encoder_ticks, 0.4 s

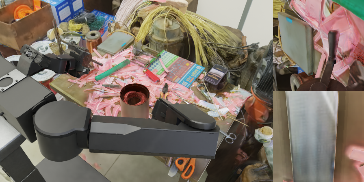R joints -80 52 115 -104 73 43 -42, 396 -293 22, 8 1 -100, -9 100 0, 42. L joints 17 -37 -26 123 -14 -44 -62, 428 214 135, 86 2 -51, -51 -2 -86, 93. Camera -156 -570 930, 54 42 -73, 61 -79 0
1137,2639,3361,870,2875,2537,1570,42,2243,1624,1755,3444,1888,1552,1341,93

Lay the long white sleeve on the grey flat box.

1090,2673,3336,823,2902,2553,1495,43,2338,1739,1743,3365,2153,1495,1048,70
